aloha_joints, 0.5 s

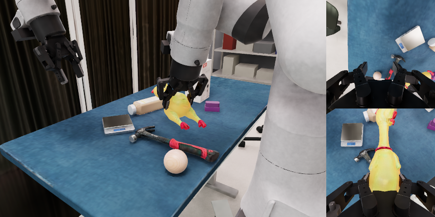R joints 23 10 37 -133 -40 132 79, 311 148 149, 32 -22 -92, -58 -82 -1, 57. L joints 11 22 -3 -97 -3 97 -54, 554 314 227, -36 -12 -92, 30 -95 1, 58. Camera -26 668 390, 55 -74 -38, -80 -60 0
[0.194, 0.389, -0.057, -1.694, -0.047, 1.697, -0.940, 0.68, 0.399, 0.174, 0.639, -2.323, -0.701, 2.304, 1.385, 0.67]

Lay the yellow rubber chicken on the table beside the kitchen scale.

[0.194, 0.389, -0.057, -1.694, -0.047, 1.697, -0.940, 0.68, 0.429, 0.354, 0.647, -2.124, -0.864, 2.375, 1.019, 0.20]
